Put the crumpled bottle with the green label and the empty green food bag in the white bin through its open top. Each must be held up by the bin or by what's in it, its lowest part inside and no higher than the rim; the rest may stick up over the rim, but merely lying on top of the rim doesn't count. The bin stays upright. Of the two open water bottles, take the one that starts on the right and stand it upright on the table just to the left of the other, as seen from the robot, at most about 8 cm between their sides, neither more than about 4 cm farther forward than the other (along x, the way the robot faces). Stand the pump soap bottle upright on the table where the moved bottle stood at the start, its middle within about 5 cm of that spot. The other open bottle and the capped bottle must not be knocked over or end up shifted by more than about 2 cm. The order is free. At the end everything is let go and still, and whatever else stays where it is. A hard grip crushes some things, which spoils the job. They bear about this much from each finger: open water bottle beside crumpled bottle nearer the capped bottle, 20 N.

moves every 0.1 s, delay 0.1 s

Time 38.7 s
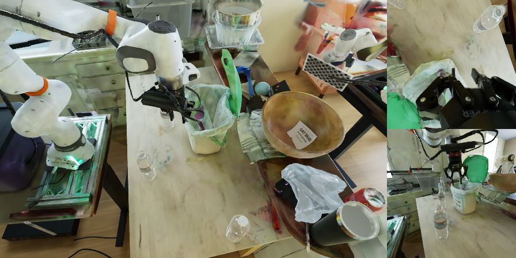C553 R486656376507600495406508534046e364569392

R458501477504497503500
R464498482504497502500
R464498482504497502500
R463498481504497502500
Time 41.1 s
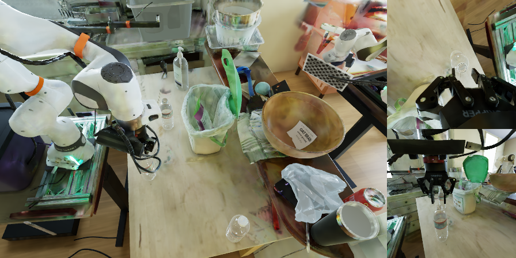C553 R454667350497600500406498534046e347569394

R497491500500497497500
R497493501
R498497503
R500500503
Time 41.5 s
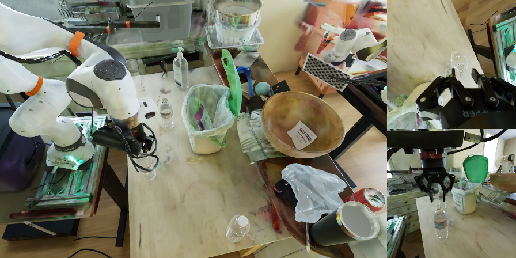C553 R453664350500600500405500532046e344570394

R501501502
R502502501
R502501499
R502501499
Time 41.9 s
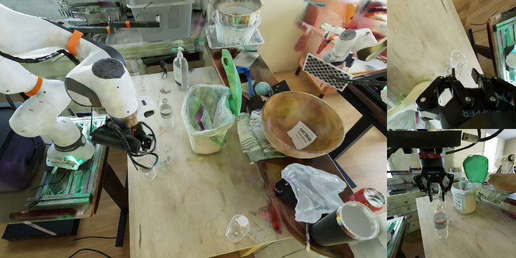C553 R452664351501600500405501531046e343570394

R502501499
R502501499
R502501499
R502501499
R502500499
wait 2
